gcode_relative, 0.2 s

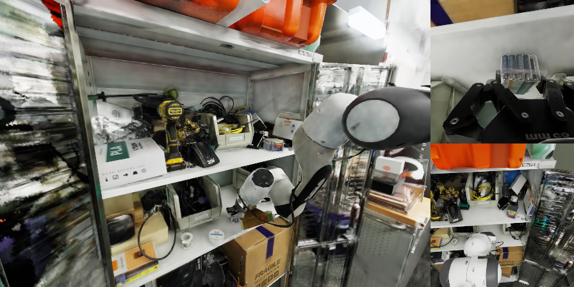R 746 24 30, 58 -12 -80, 14 99 -5, 56. Camera 166 448 529, 86 -46 -22, -47 -88 1

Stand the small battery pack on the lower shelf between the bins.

G91 G1 X-0.2 Y0.3 Z-0.3 A0.0 B0.0 C0.0 S20.9
